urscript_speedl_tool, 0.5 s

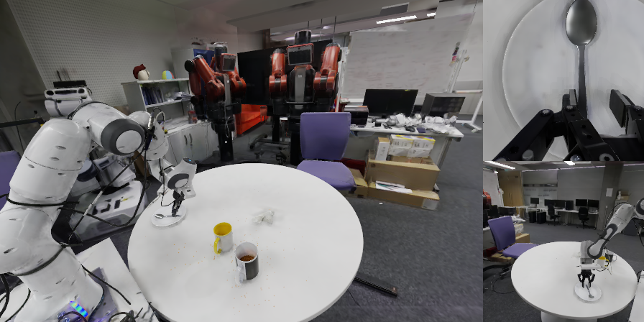R -429 672 863, -43 90 -1, 0 0 100, 40. Camera 696, -3 41 91, 100 8 0

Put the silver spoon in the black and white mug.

speedl(in_tool([-0.004, 0.001, 0.011, 0.00, 0.00, 0.00]), a=5)
rq_move(139)
